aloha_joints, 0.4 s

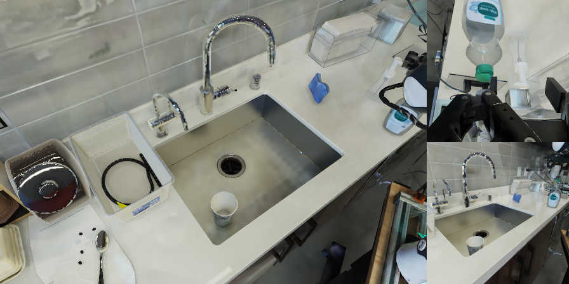R joints -84 -54 36 -161 12 149 32, 229 -368 438, 2 -64 -77, 100 -4 6, 59. Camera 412 491 931, 32 -54 -78, -86 -51 0
[-1.472, -0.945, 0.620, -2.819, 0.205, 2.595, 0.567, 0.67]

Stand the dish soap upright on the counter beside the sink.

[-1.606, -0.956, 0.703, -2.771, 0.158, 2.504, 0.689, 0.66]
